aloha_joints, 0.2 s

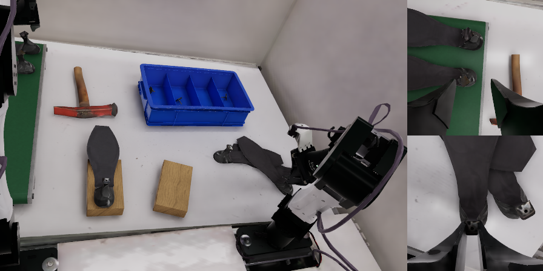R joints -52 65 31 -45 -31 -75, 157 -410 53, 48 20 -85, 43 -90 3, 14. L joints 1 122 112 -31 5 -7, 566 298 180, 74 -6 -67, 6 -99 15, 46. Camera -267 192 715, 61 -39 -69, -25 -92 30
[0.023, 2.125, 1.949, -0.548, 0.082, -0.131, 0.52, -0.906, 1.126, 0.548, -0.788, -0.545, -1.314, 0.16]

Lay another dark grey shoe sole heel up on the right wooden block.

[0.023, 2.125, 1.949, -0.548, 0.082, -0.131, 0.53, -0.905, 1.103, 0.585, -0.841, -0.539, -1.314, 0.00]
